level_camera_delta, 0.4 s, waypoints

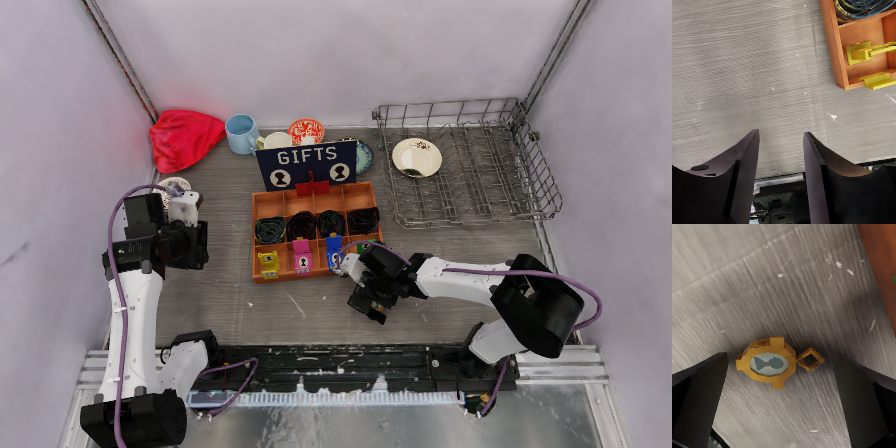R 86 961 326, -37 92 16, 40 0 92, 84. L -325 783 373, 9 82 57, 99 0 -16, 33. Camera 978, -2 87 50, 100 2 0

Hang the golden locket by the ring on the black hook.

R499501500500500500496 L500500500500499500499
